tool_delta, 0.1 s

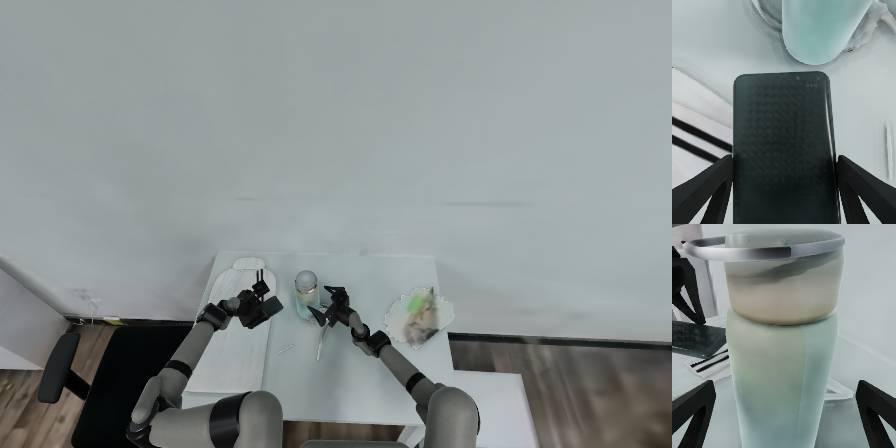R -85 1051 587, -81 4 59, 59 0 81, 89. L -275 1074 557, 48 82 32, 56 0 -83, 64. Camera 1180, -2 75 66, 100 3 0

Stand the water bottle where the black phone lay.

R504497524501500501500 L500500500500500500459
